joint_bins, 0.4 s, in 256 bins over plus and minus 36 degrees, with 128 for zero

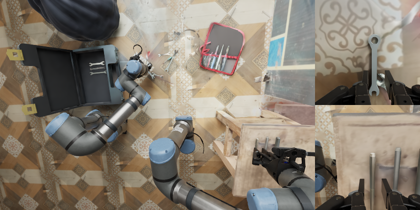R joints 13 -106 68 -52 -90 -84, 193 -534 555, 0 0 -100, 11 -99 0, 26. L joints 53 -75 115 -130 -94 -85, 474 68 63, -5 -5 -100, 74 -67 0, 26. Camera 470 -143 1175, -21 9 -97, 10 -99 -12

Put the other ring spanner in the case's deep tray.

128 128 128 128 128 128 75 128 132 130 122 128 128 74
